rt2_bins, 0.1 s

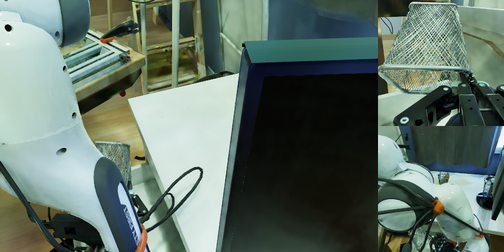R 333 3 -84, -61 79 -9, 79 61 7, 5. Camera 717 -219 501, -48 55 -68, 75 66 0

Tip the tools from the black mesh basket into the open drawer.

0 128 128 128 128 128 128 254
